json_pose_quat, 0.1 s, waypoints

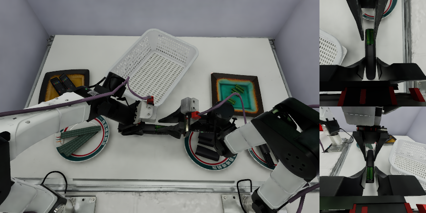R 247 -10 113, 8 100 -2, 100 -8 4, 24. L 251 57 85, -7 -72 -69, -100 9 0, 35. Camera 1 5 707, 47 -1 -88, -2 -100 1
{"right": {"position": [0.247, -0.010, 0.113], "rotation": [0.463, -0.518, -0.494, -0.523], "gripper": 0.024}, "left": {"position": [0.251, 0.057, 0.085], "rotation": [0.291, 0.620, -0.680, 0.263], "gripper": 0.035}}

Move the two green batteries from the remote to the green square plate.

{"right": {"position": [0.247, -0.009, 0.114], "rotation": [0.460, -0.519, -0.494, -0.525], "gripper": 0.023}, "left": {"position": [0.252, 0.057, 0.085], "rotation": [0.292, 0.619, -0.680, 0.264], "gripper": 0.000}}
